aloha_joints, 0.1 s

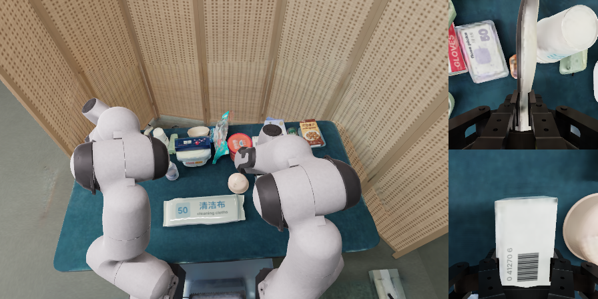R joints 41 13 -30 -142 13 151 128, 461 -169 70, -3 0 -100, -13 99 0, 40. L joints -22 26 46 -119 -49 128 6, 557 411 124, 14 -28 -95, 6 -96 29, 8. Camera -93 -32 1136, 53 4 -84, 6 -100 0
[-0.389, 0.458, 0.805, -2.085, -0.864, 2.241, 0.102, 0.10, 0.721, 0.225, -0.516, -2.481, 0.234, 2.641, 2.230, 0.47]

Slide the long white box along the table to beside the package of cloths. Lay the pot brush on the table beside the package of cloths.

[-0.387, 0.459, 0.802, -2.084, -0.862, 2.240, 0.101, 0.01, 0.721, 0.226, -0.515, -2.481, 0.235, 2.640, 2.229, 0.00]
